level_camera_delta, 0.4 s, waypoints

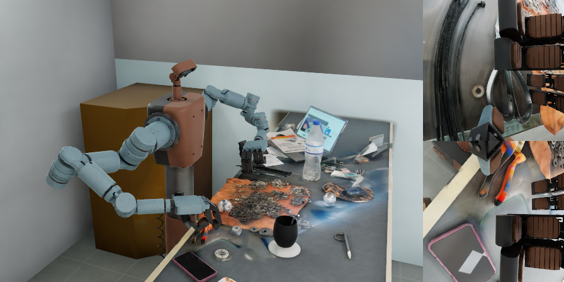R -39 787 1284, 3 100 0, -98 3 21, 68, tips -73 -65 114, -90 -144 119, -67 -157 116, -14 -82 62, 5 -92 52. L 182 824 1858, 9 100 -3, 5 -3 -100, 53, tips -69 74 106, -84 143 115, -58 149 113, -12 83 61, 8 92 54. Base. Head -6 49. Camera 850, 0 34 94, 100 0 0

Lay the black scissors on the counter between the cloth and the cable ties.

R500500500500500500503t500500500i500500500m500500500r500500500l500500501 L499510500500500501520t495494505i498505500m496511500r500500499l500500499 B500500500 E500499
